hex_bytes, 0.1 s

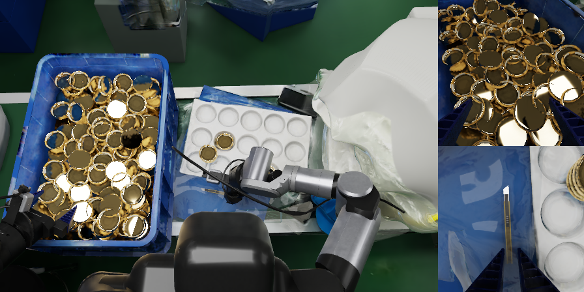R 23 1239 324, -33 94 8, 21 -1 98, 20. L -435 962 222, 32 60 73, 92 0 -40, 103. Camera 1304, -1 93 36, 100 1 0

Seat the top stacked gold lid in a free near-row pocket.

8628A37FC7AD82F8CACE1800800800800800800000
